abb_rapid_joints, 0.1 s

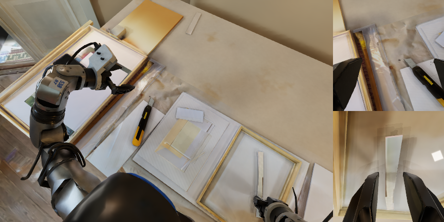R joints -54 -98 47 -15 -74 -61 6, 241 -244 28, 31 10 -95, -31 95 0, 27. L joints -31 80 31 -12 -43 86 -44, 299 271 156, 74 -31 -60, -38 -92 1, 82. Camera 105 -8 606, 35 23 -91, 56 -83 0
T_ROB_R: MoveAbsJ [-53.8,-98.2,46.8,-14.9,-73.7,-60.9,6.0], vmax, fine, tool0;
T_ROB_R: g_MoveTo 27.1;
T_ROB_L: MoveAbsJ [-31.3,79.6,31.2,-12.5,-42.9,86.0,-43.5], vmax, fine, tool0;
T_ROB_L: g_MoveTo 81.8;

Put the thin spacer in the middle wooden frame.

T_ROB_R: MoveAbsJ [-57.8,-99.0,45.5,-13.7,-70.1,-66.3,6.8], vmax, fine, tool0;
T_ROB_R: g_MoveTo 28.3;
